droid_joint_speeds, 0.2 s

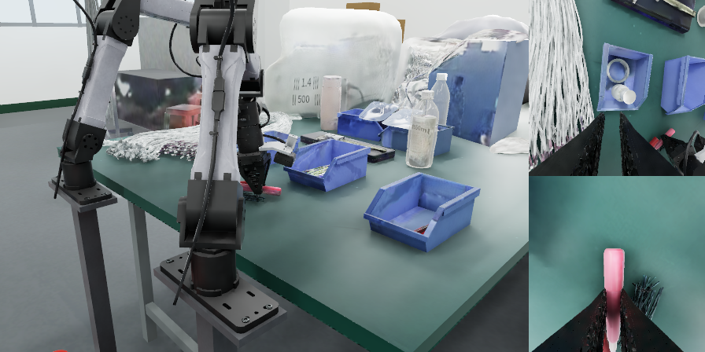R joints 44 120 84 -57 9 99, 291 -22 19, 9 -15 -99, -83 -56 1, 15. L joints 4 115 105 -61 17 -6, 461 242 157, 33 -27 -90, 5 -95 31, 21. Camera -289 -683 357, 63 70 -33, 74 -67 0

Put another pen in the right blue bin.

[-0.01, -0.10, 0.30, -0.39, 0.00, -0.01, 0.88, 0.00, 0.00, 0.00, 0.00, 0.00, 0.00, 0.77]
